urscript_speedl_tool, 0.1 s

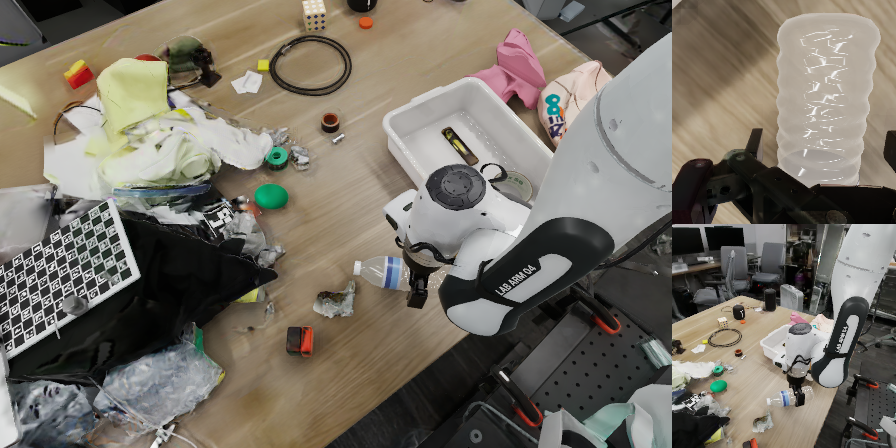R 149 791 281, 0 100 0, -16 0 -99, 84. Camera 826, 0 89 45, 100 0 0

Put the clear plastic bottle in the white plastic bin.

speedl(in_tool([0.000, -0.001, 0.008, 0.00, 0.00, 0.00]), a=5)
rq_move(0)
